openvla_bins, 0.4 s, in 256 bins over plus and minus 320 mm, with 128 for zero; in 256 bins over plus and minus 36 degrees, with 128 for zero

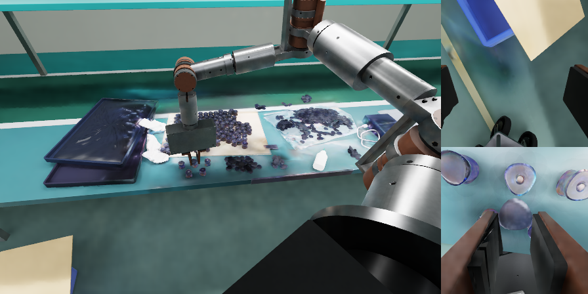R -89 43 714, -1 73 69, 96 -18 20, 18. L -661 414 456, -16 58 80, 24 -76 60, 72. Base. Head -35 43. Camera 582, 0 -73 -68

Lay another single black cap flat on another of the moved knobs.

127 127 132 127 128 128 50 128 128 128 128 128 128 254 128 128 128 128 128
